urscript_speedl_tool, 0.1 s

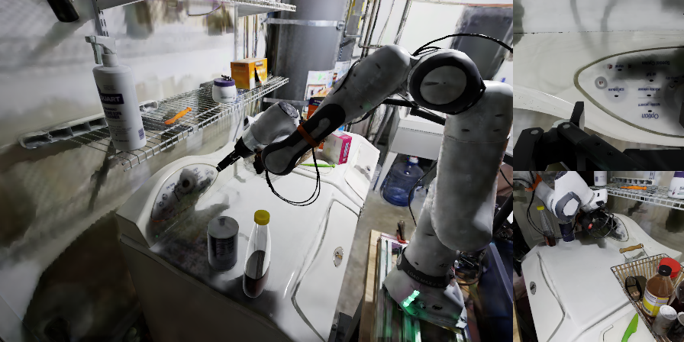R -95 473 810, -59 75 31, -48 -1 -88, 84. Camera 619, 3 52 85, 100 -5 0

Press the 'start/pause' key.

halt
